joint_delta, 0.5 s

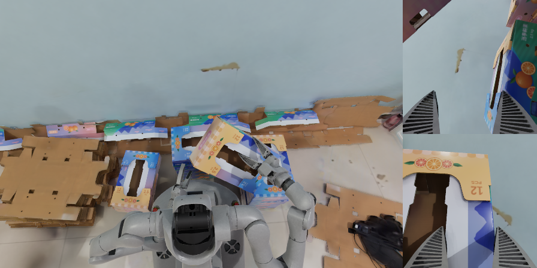R joints -94 -13 86 -163 41 -22 64, 327 -273 789, 85 47 -23, 50 -62 60, 95. L joints 69 57 75 -140 57 54 45, 328 34 557, 94 -33 12, 4 -26 -96, 118. Camera -142 -30 1746, 50 -2 -86, -7 -100 -1

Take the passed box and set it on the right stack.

R380487645515625392454494 L563544417393316466521502
